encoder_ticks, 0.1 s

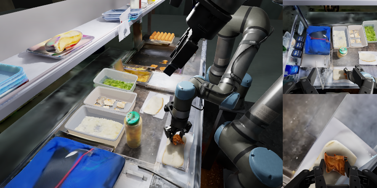R joints -21 -109 -107 -52 91 123, 323 170 42, 0 0 -100, -81 -58 0, 50. L joints -52 -61 -87 -100 74 34, 375 332 526, 49 -1 -87, 0 -100 2, 88. Camera 321 747 740, 25 -76 -60, -95 -31 0
1810,802,827,1457,3081,3450,50,1459,1357,1062,907,2886,2434,88

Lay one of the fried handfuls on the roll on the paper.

1810,803,827,1457,3081,3450,76,1459,1357,1062,907,2886,2434,88
